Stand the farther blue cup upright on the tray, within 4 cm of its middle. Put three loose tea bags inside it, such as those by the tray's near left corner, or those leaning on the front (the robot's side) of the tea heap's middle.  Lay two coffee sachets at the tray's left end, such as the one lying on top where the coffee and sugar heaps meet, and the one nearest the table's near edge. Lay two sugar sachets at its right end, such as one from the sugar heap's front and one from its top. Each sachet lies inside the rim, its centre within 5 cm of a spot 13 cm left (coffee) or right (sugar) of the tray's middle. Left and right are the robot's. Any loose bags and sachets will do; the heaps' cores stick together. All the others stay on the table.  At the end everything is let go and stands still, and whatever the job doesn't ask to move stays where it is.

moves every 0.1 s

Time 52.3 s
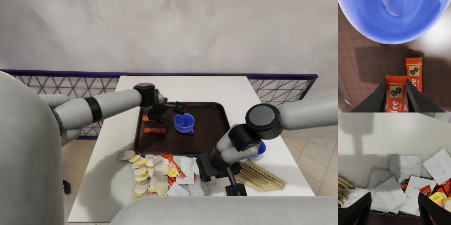C545 R530633306491600499405491472059e604532288 L491643374513598516489518402024e438561297

R480505486502483499500 L507527508500490498490
R479505486502483499500 L505519504501495499490e510518500
R479505487502482500500e473494521 L502513502
R479506488502482500500e472496521 L499507500500499500514
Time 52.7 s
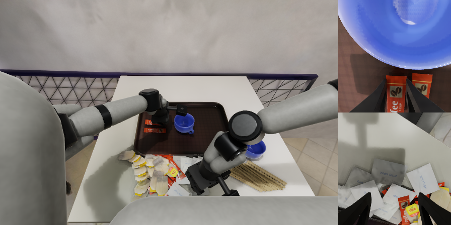C545 R523635301492600501414494449059e595531296 L493649375514597517496518402024e442567298

R478506490502482499500 L499505500500500500514
R477505494502483500500 L498502501501500501512
R477507491501482500500 L499503500
R478509493502483499500 L499497499
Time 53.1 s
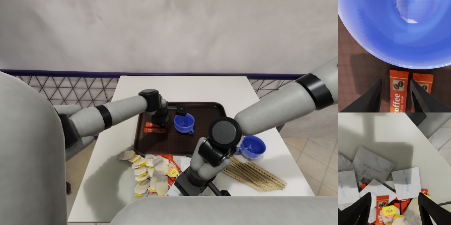C545 R515638300493600504429498429059e586532302 L493649376514597518496518402036e441567297

R478509495502483499500 L499491499
R484513496500488500500 L494482494499500499500
R488517497500494500500 L488475491498501497500
R494518500500497500500 L476481486498501496519
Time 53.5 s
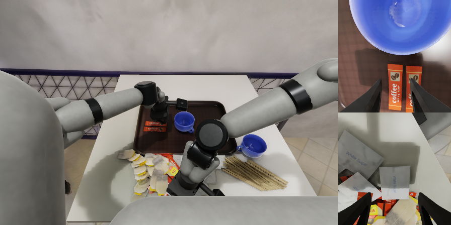C545 R510634299492600504441499419059e583533304 L492634373519597516495517402039e436557295

R496517502 L468493481497501496519
R498513501 L465501476496501495511
R498506499 L467501475495501495500
R498503499 L469499475496501494500
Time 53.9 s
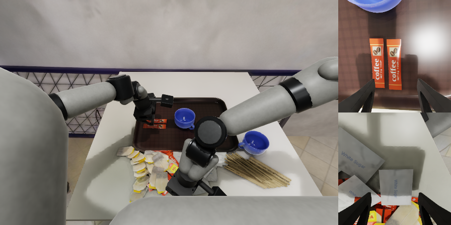C545 R509634298492600505442499418059e582534304 L480628363526596511495513401054e423550285

R498501499 L470500474496502494500
R499501499 L469502474496502494500
R498501499 L469503474496501494500
R499502499 L470503475496501494500
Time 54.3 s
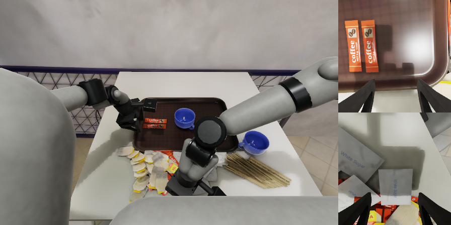C545 R509634298492600505442499419059e582534304 L469627353535594504492507401054e416545276

R499502499 L470503475496501494500
L470504475497501494500
L470504475497501494500
L481505484498500497500
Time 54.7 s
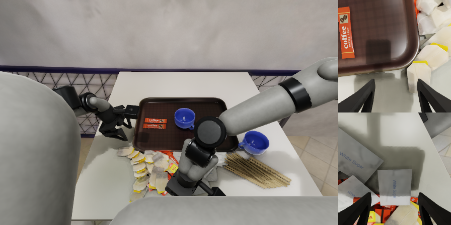C545 R509634298492600504442499419059e582535304 L459627343543590499489504401054e411539268

L483505487498500497500
L483505487498501496500
L481507485497500496500
L483507490497499499500
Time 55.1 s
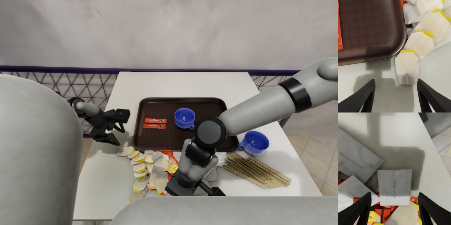C545 R509634298492600504442499419059e582535304 L455627339547588497488503401054e410538265

L491508492
L495510492499500498500
L495512491
L494512492498499498500
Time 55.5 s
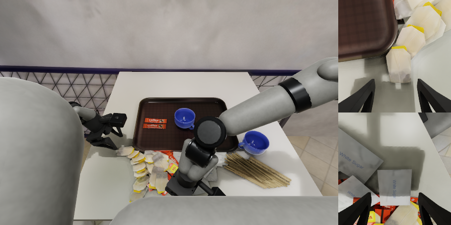C545 R509634298492600504442499419059e582535304 L453629336549587494487501401054e410538264

L495508496
L498509497
L501510498
L502511499
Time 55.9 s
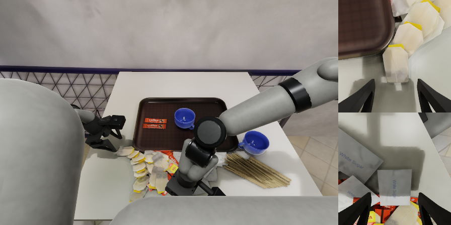C545 R509634298492600504442499419059e582535304 L452631335550587494488500401054e410538264

L500509499
L499507500
L498506500
L498506500
L498506500
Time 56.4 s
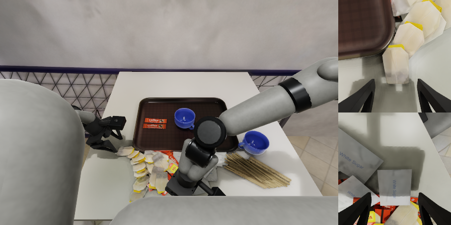C545 R509634298492600504442499419059e582535304 L452632335550586494488500401054e410539264

L498505499
L499504499
L500503499
L499502500
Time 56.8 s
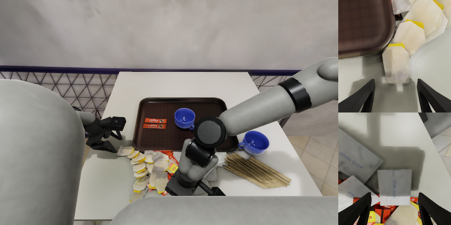C545 R509634298492600504442499419059e582535304 L452632335550587494488500401054e410539264

L500502499
L500502500
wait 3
R500504500 L501503499500496500500
R499507501500499499500 L503506499500491500500
R499508501 L505506497499491499500
R499510502 L504505500500496500500
